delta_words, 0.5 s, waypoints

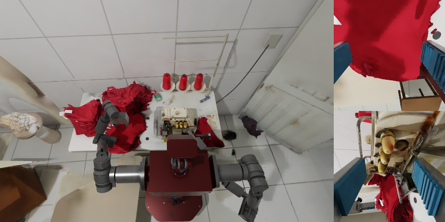R 148 1144 447, -48 21 85, 18 97 -14, 49. L -331 1138 512, 4 100 1, 100 -4 -2, 74. Camera 1330, -1 87 49, 100 1 0

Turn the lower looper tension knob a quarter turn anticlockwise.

done
